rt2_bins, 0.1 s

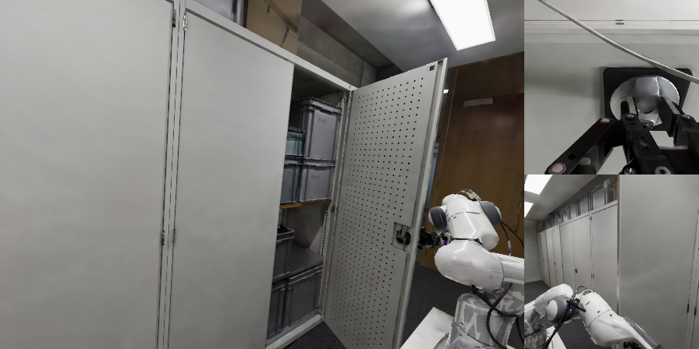R 337 -446 451, 48 88 -1, 0 1 100, 29. Camera -48 903 835, 80 -59 -9, -58 -81 9

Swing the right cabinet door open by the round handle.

0 125 128 129 127 129 127 130
